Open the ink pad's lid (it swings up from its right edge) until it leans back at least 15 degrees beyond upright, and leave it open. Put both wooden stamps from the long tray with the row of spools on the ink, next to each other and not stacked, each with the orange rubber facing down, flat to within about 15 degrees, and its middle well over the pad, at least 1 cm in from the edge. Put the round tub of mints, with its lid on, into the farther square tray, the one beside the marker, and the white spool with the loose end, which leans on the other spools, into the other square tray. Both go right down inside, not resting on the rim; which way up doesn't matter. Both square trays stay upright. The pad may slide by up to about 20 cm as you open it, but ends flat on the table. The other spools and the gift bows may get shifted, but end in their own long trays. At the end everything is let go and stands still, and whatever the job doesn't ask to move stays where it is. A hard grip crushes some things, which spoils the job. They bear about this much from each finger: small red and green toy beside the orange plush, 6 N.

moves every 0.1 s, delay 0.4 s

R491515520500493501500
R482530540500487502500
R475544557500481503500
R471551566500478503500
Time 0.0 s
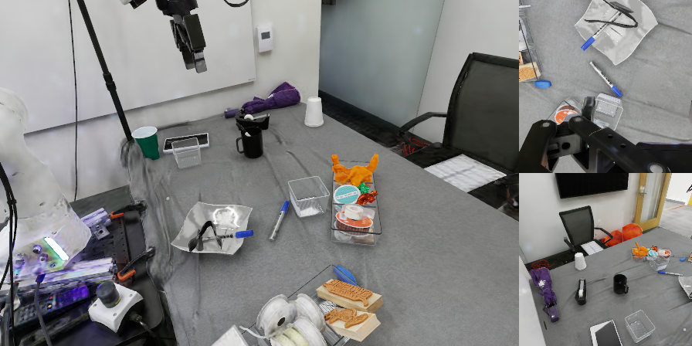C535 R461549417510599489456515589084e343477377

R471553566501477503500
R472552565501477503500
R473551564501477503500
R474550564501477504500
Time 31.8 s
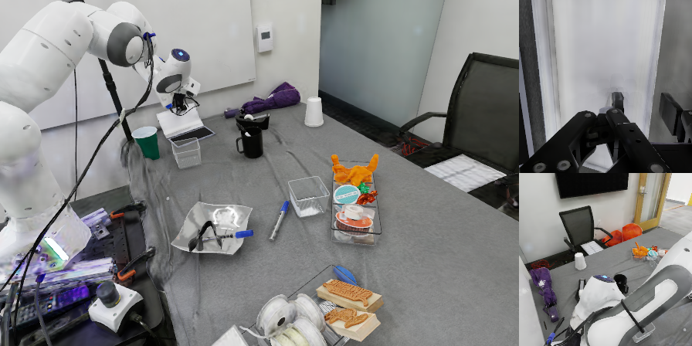C535 R392636585466581548453441566037e397527452

R531433442
R538447433497503500467
R543461427495507500467
R547480424493511500469
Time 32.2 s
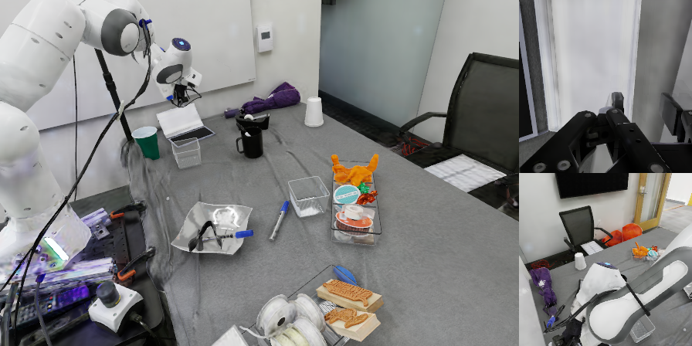C535 R399621581467581549454441567037e398518446

R549493424492513500478
R550500425491515500487
R552502427491516501495
R553501429491517501500
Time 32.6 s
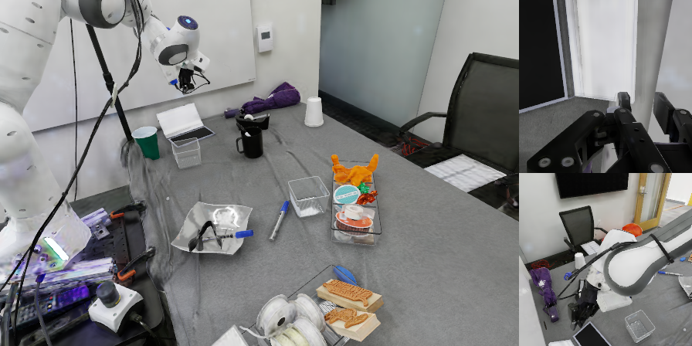C535 R414606565469582549460443572017e400503433

R553499431491517501500
R552498432491518501500
R552498433491518501496
R551498434492518501514
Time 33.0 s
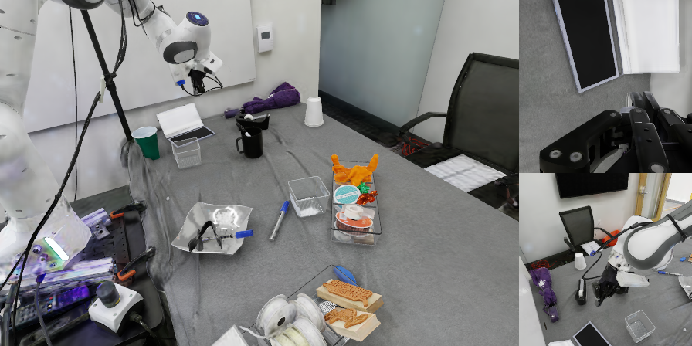C535 R432606544476585546473449581004e399495423

R551499435492517501500
R552500436491517501500
R552501436491517501493
R553502437490517501486
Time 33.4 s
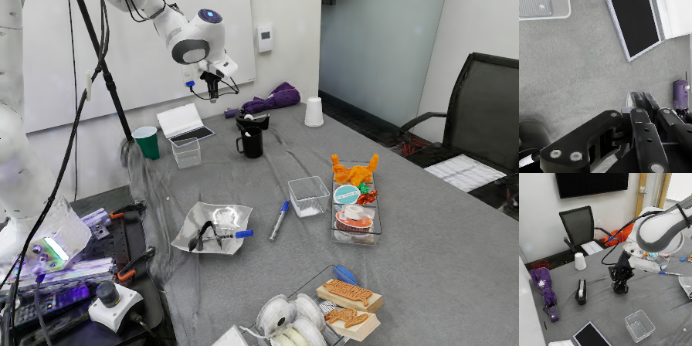C535 R451606525484589543489455589002e398490416

R553503437490516501488
R554503438490516501500
R555502440491516501500
R558502442491516502500
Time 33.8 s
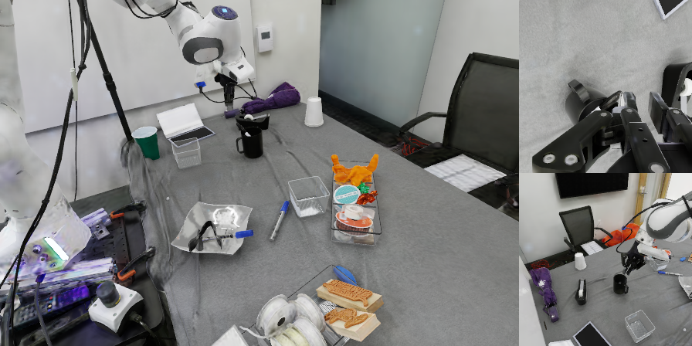C535 R470606505491592539507462592008e399488411

R559502444491516502500
R561504445491516502496
R563507447491516501514
R565510447491516501500
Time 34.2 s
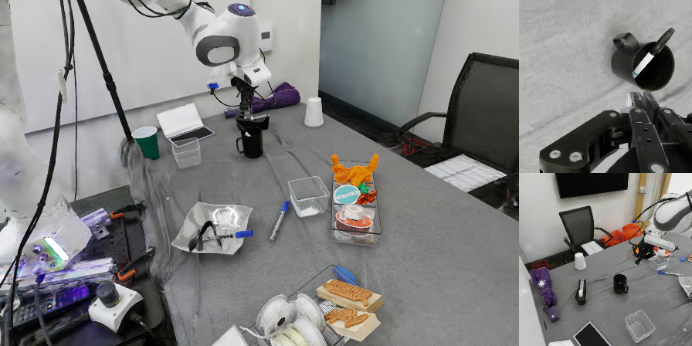C535 R486606485496595532524470592004e401488407

R567512447491516502500
R568513447491517502492
R569513447490517502485
R570513447490517502488
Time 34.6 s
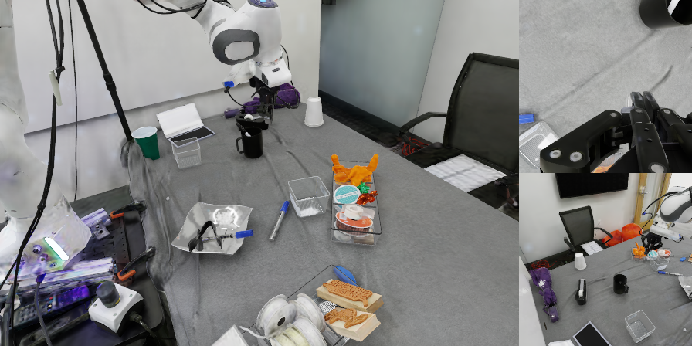C535 R504603465500597525541477588012e405490405

R571514447490516502500
R572515446490516502500
R573516445490517502500
R569531449490516502500
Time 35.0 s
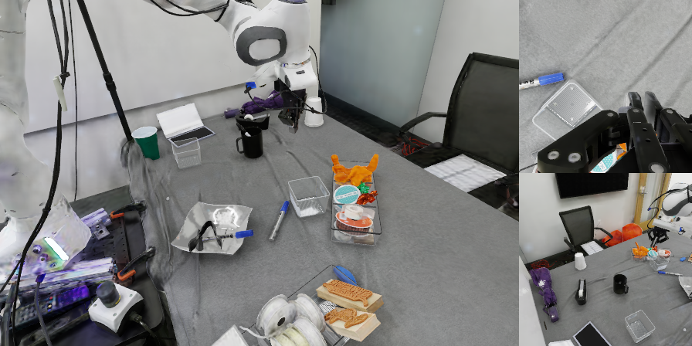C535 R521603447502599517557485581003e412495404

R566547453491515501500
R550570468493510501496
R536587481495505501514
R523587493496502501500
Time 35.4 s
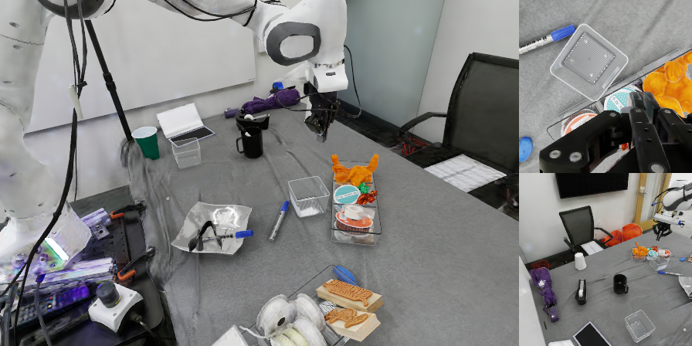C535 R539603429503600508571492570004e422505403

R517579499
R515558502499500498492
R513541502500500498485
R511524503500500498488
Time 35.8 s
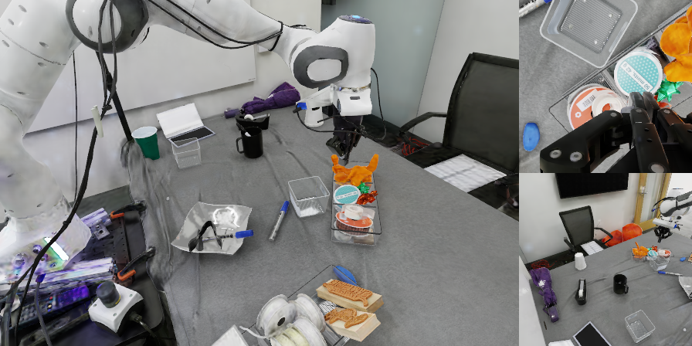C535 R548621420501600503577497564012e432519403

R510515503
R509512503
R507512502
R506514502
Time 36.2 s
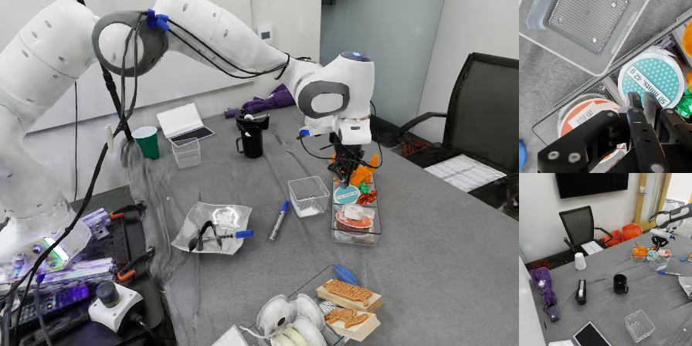C535 R550634420501600502577498564003e436528404

R505515501
R505514501
R505510499
R504505499
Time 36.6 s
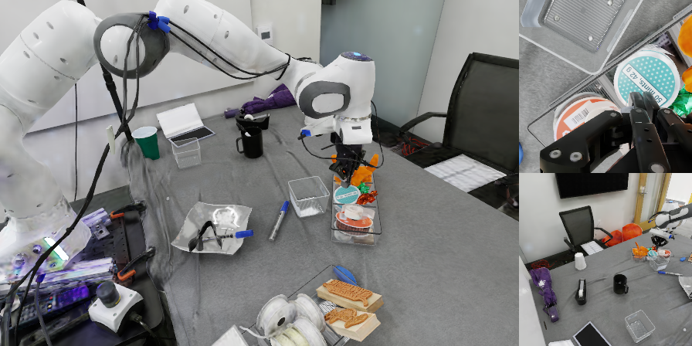C535 R551634420502600502577498564003e436529404

R502500499
R501497500
R499497501
R498498501
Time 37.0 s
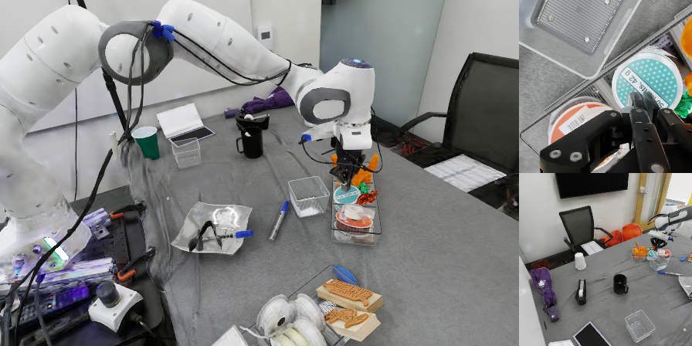C535 R552638420502600502577497564003e437531403

R497499500
R497499500
R497499500
R497499500
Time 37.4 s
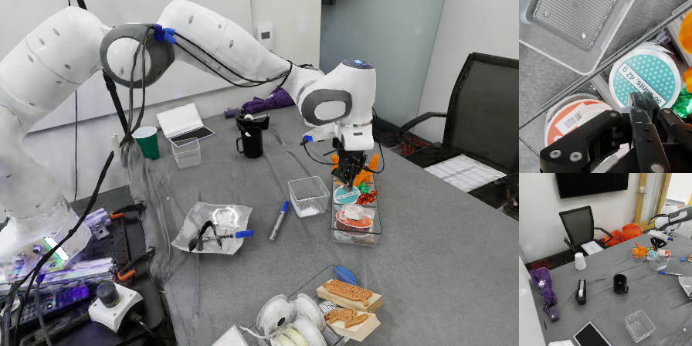C535 R553637420503600502577496564003e437532403

R497499500
R497499500
R497499500
R497499500
R497499499
R497499499
R497499499
R497499499
R494505499500506501496
R491512499500512500514
R489516499500515500500
R491517500500515499500
R493515501500513499493
R496512501501510498486
R499509501502507498488
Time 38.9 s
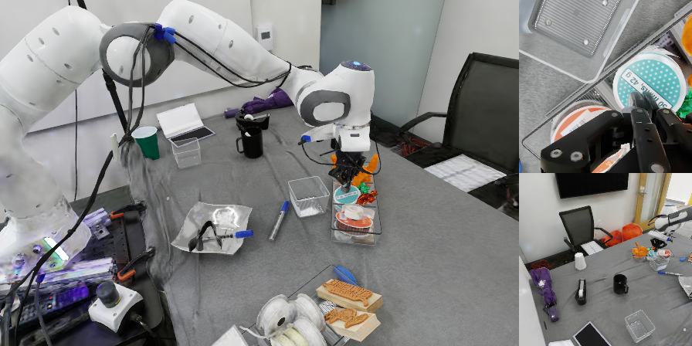C535 R550640420501600501582498557011e437532404

R501506501502505498500
R503505500502503498500
R504505501502502498500
R504507502502501498500
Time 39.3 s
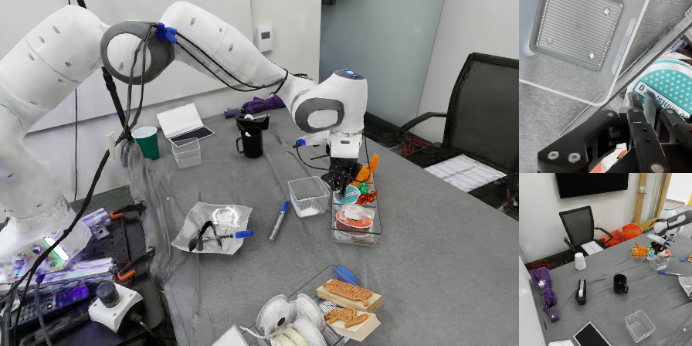C535 R547644420501600500587499549003e437531405

R504509502502501498496
R505508502502501497514
R506507503502501497500
R506505503502501498500
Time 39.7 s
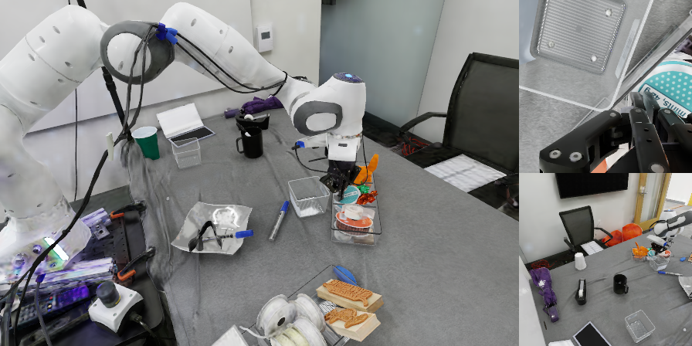C535 R546645420500600500588500547004e437531405

R504505503502501498492
R503506503502501499485
R503506503502501499487
R505504502
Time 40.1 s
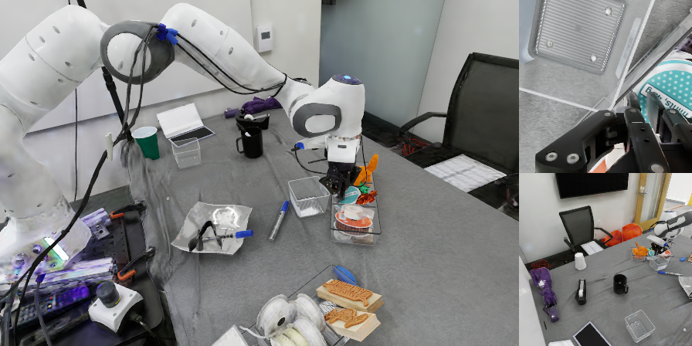C535 R547646420502600500588498547019e437531405

R505503501
R505503500
R504503500
R503503500
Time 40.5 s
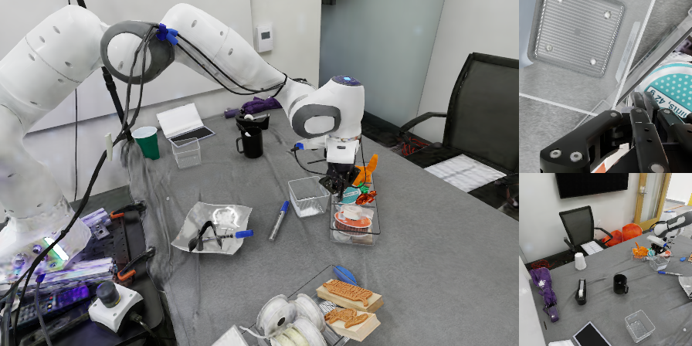C535 R546647420501600501589498546004e437531405

R503503500
R503503500
R503503500500499500514
R504502501
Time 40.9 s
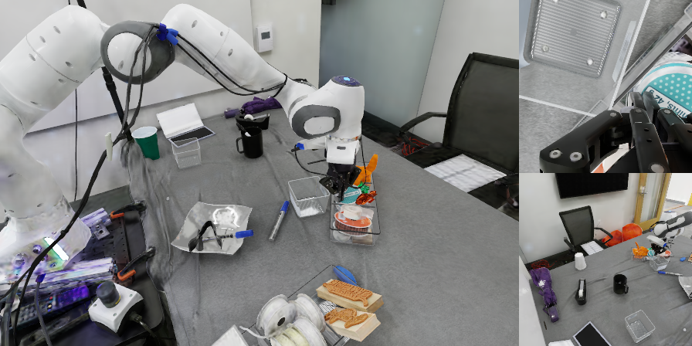C535 R547647420502600502589497545004e437531405

R504503501
R503503502500500500496
R503503502500500500495
R502503502
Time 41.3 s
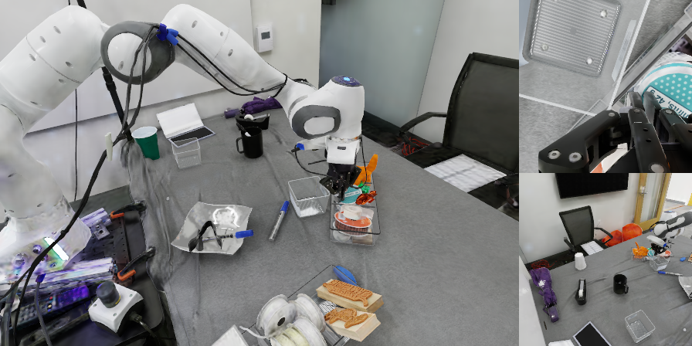C535 R547647420503600502589497546014e437532405

R501502501
R500502501
R501497502
R501491502
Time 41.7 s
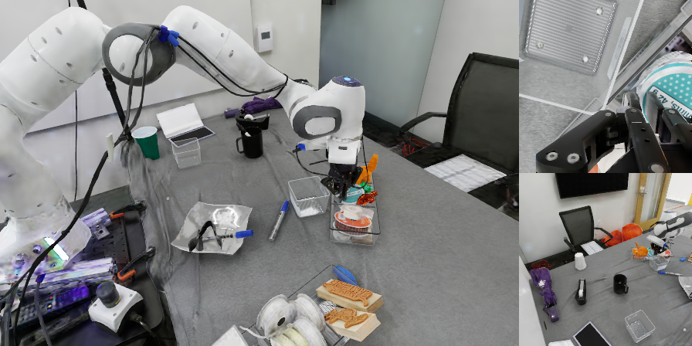C535 R548647420503600502589496546013e437532405

R502486502
R502481502
R503477503
R504474504
R505476505502499502540
R507480506504498502540
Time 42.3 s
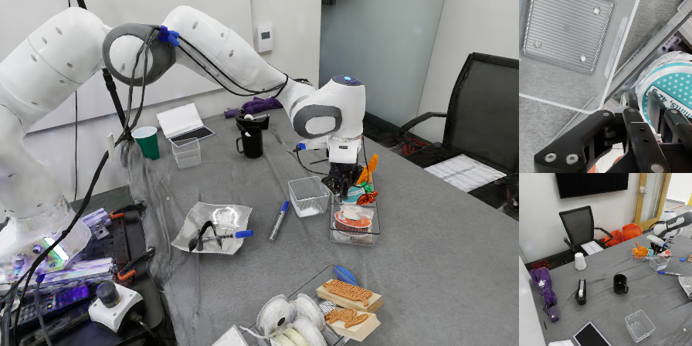C535 R549646421504600502589495546013e437533406

R508487506506496501540
R508494505508494500540
R508499505509494500540
R508500504509495500540
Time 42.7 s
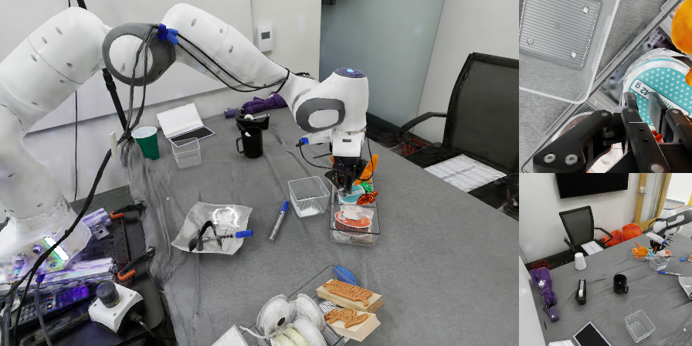C535 R552641422506600503588494547024e437533405

R508500504508496499536
R508500505508496499528
R508500506507496499520
R506498506506497499512
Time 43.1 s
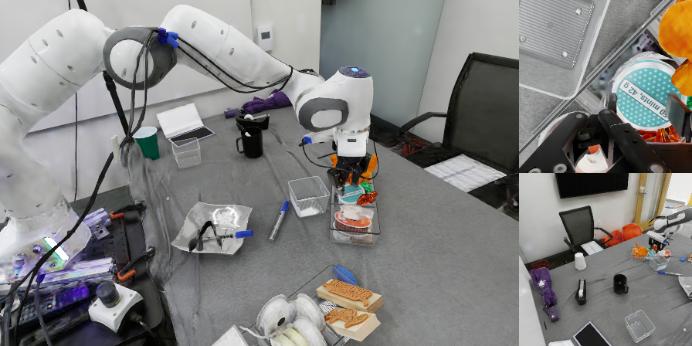C535 R554641423506599509585490552056e438534403

R505496505504498500500
R504494504503499500500
R503492504
R502492503
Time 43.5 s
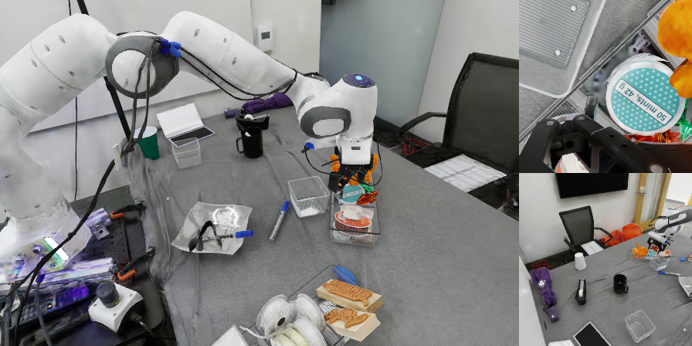C535 R556644424507599514583486554084e439536401

R501492503
R501493501
R499495500
R498497499
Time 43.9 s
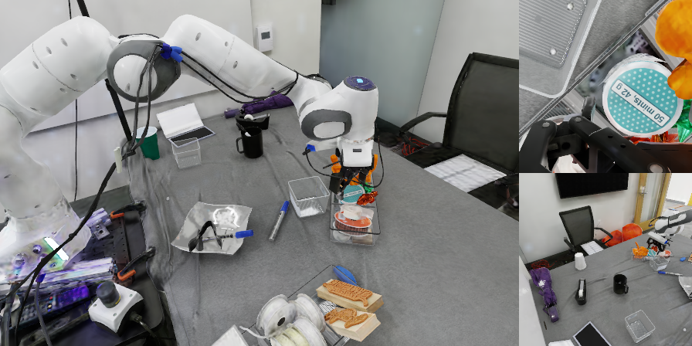C535 R556644425507599515582485555084e439537401

R497498500
R497499500
R497499500
R498500499
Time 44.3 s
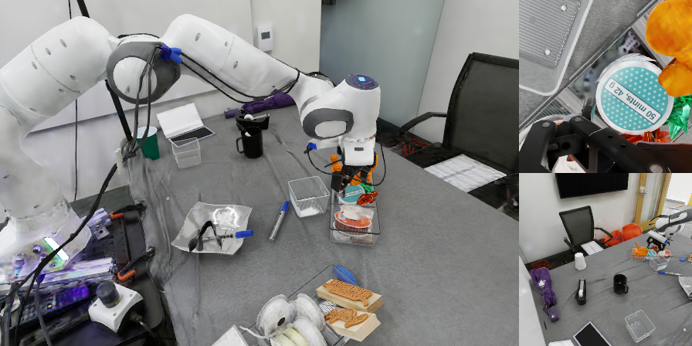C535 R557642425508598518582484554084e440537400

hold
hold
hold
hold
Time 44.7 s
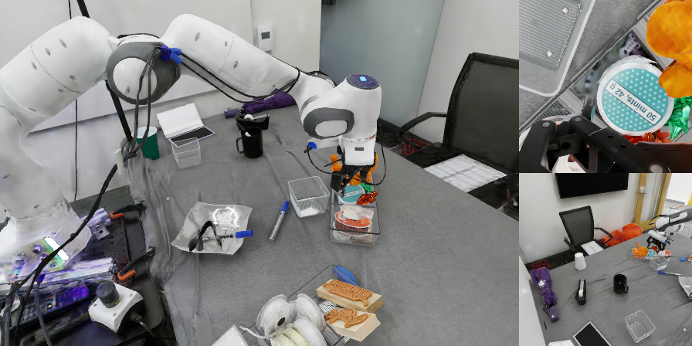C535 R557642425507598518582485554084e440537400

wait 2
R500504500500502501500
R502508500501503501500
R503512500501503501500
R505516500502504501500
R505519500502504500500
R506519501502503500500
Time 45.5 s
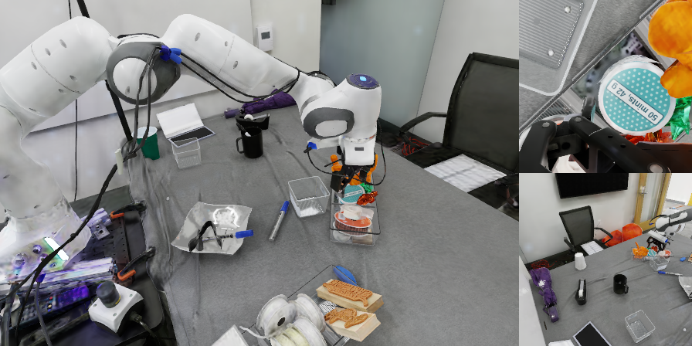C535 R556642425506598517582485555084e440538399

R507515502502503499500
R509513503502503498500
R508514503502503498500
R509514502502503498500
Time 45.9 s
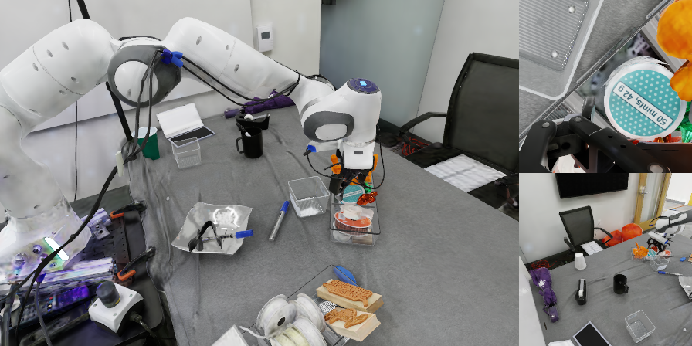C535 R555646424505598517583487554084e440539399

R510515502503503497500
R512516503503503495500
R512514503504503495500
R510511502504503496500
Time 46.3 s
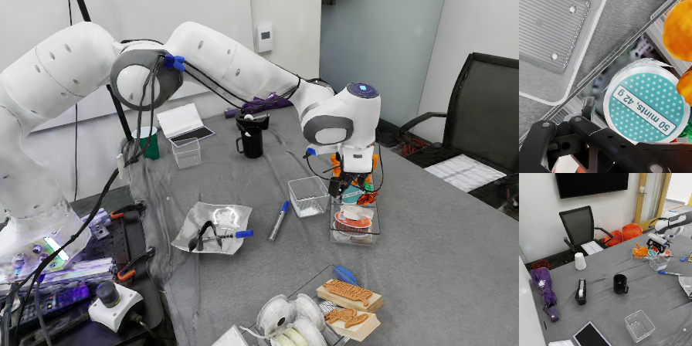C535 R555648425504598517583487554084e440541399

R508508502503503497500
R507506502503502497500
R507505502503502498500
R506505502503502498500
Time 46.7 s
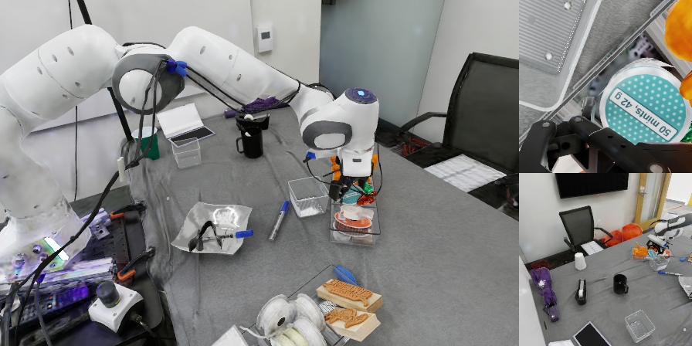C535 R556651425507598518583485553084e441542399

R505505502502502498500
R505504502
R503502502
R502500502
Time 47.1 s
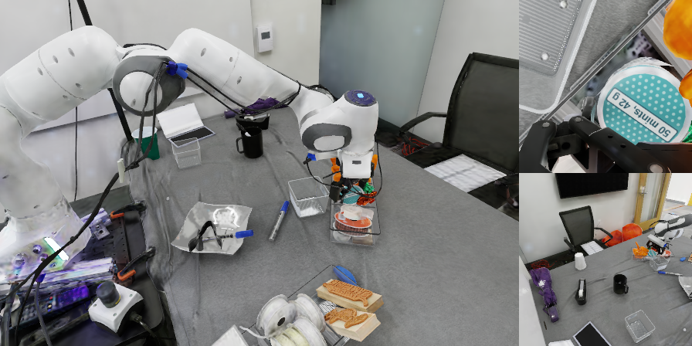C535 R557651425508598519584483552084e441543399

R502499501
R502498500
R502499500
hold
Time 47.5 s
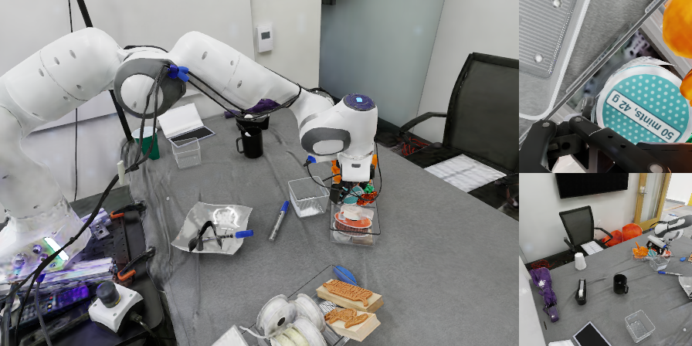C535 R558652425509598520584482551084e441544399

hold
hold
hold
hold
R500500500500500500460
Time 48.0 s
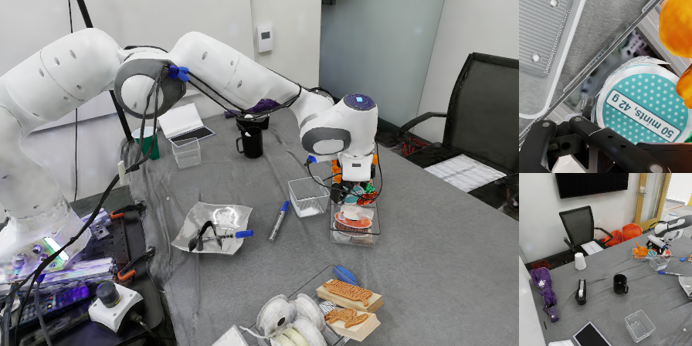C535 R558652425510597520584481551084e441544399

R500500500500500500460
R500500500500500500460
R499500500500500501460
R499500500500500501460
R499500500500500501460
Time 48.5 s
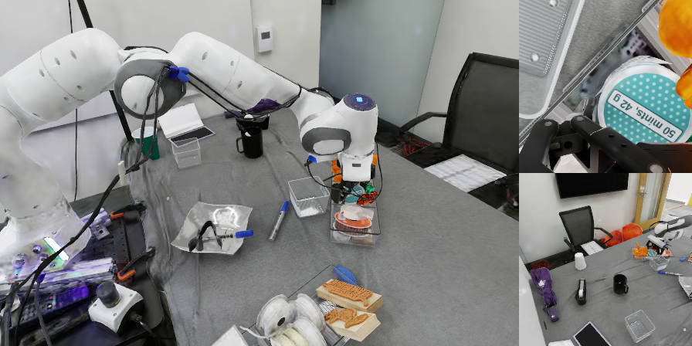C535 R558652425510597520584481551080e441544399

hold
hold
hold
hold
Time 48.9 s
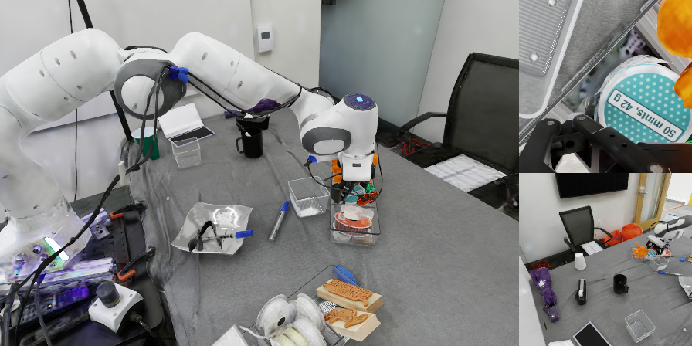C535 R559652425510597520584481551080e441544399

R496493499
R494486498
R491473497
R488461496
R483438495
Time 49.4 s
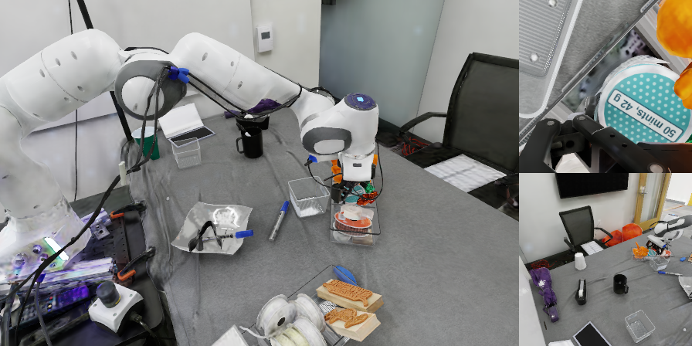C535 R558652425509597520584481551080e441544399

R477420495
R461426496496493503490
R446441497492486504490
R429466497487480504490
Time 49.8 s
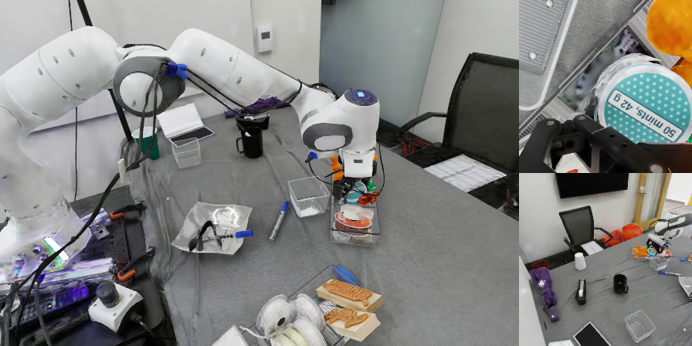C535 R559646426511597521584480551080e440539399

R419486498484476504490
R417498497483474504490
R420501496483474504490
R434507494487480502490
